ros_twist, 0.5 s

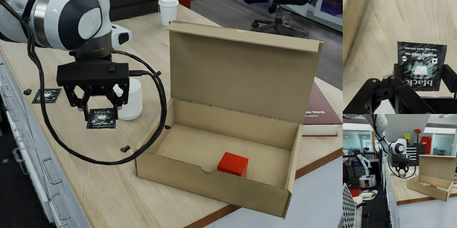R 537 271 85, 2 2 -100, -80 60 0, 62. Camera 196 -361 590, 54 61 -58, 75 -66 0

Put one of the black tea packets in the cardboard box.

twist: {linear: {x: 0.044, y: -0.135, z: 0.042}, angular: {x: 0.06, y: -0.04, z: -0.28}}
gripper: {position: 0.023}
